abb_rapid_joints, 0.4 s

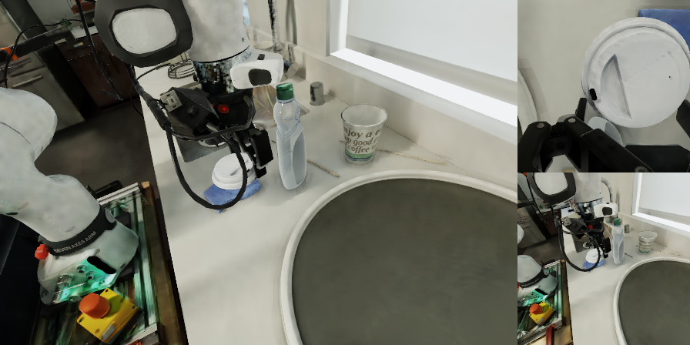R joints -16 -21 1 -155 -1 135 -28, 369 -107 91, -2 -1 -100, -21 98 -1, 84. Camera 283 -482 415, 20 71 -67, 89 -41 -18
MoveAbsJ [-16.4,-20.7,0.7,-154.9,-0.9,134.7,-27.6], vmax, fine, tool0;
g_MoveTo 84.1;

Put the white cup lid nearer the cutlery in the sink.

MoveAbsJ [-10.2,-26.8,7.2,-160.5,3.9,135.1,-16.8], vmax, fine, tool0;
g_MoveTo 60.5;
